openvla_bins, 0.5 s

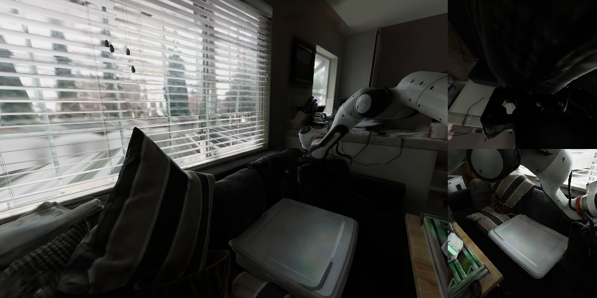R 643 124 1263, 46 70 55, -75 -2 66, 87. Camera 858, -2 -98 -22

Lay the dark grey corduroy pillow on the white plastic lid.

158 130 115 102 134 106 255
